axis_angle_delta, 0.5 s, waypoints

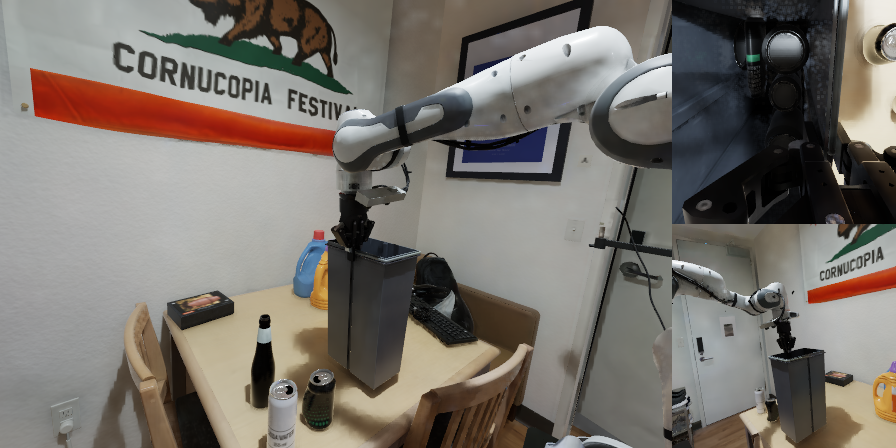R 607 -85 369, -2 -10 -100, 15 98 -10, 15. Camera 194 502 569, 62 -76 -17, -76 -64 7

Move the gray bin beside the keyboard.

position: -3.6 -17.5 -0.2; rotation: 0.72 -0.48 0.51 1.6; gripper: 0.0
